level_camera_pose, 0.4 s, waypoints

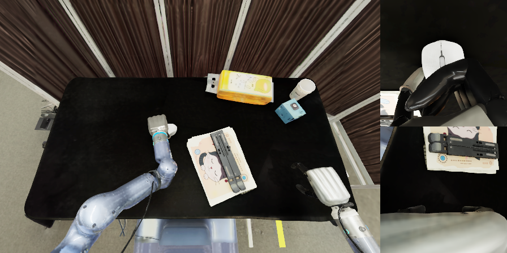R 383 608 45, -40 89 21, -24 -33 91, 61, tips -20 86 128, -34 135 142, -31 78 86, -48 80 77, -59 82 57. L -115 732 271, 36 93 8, -28 2 96, 60, tips 9 88 125, 27 141 142, 27 84 83, 38 88 64, 54 84 55. Camera 749, 0 93 37, 100 0 0
R596652261460589521476467591061t500500500i500500500m500500500r500500500l500500500 L471683318536593508472502596060t500500500i500500500m500500500r500500500l500500500

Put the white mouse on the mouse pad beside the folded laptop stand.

R596652261460589521476467591068 L473677316537593508472502596043
